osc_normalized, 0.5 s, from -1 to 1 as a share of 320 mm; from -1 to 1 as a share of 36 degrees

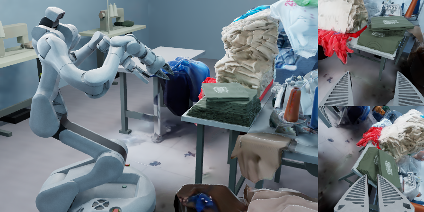R 419 72 281, 55 56 -62, 75 0 67, 25. L 278 353 181, 76 0 -65, 0 -100 -1, 119. Base. Camera 438 -1843 806, -4 94 -34, 100 4 0

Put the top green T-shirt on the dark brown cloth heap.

[0.000, 0.000, 0.000, 0.000, 0.000, 0.000, 0.57, 0.000, 0.000, 0.000, 0.000, 0.000, 0.000, -0.98, 0.076, 0.008, 0.013]
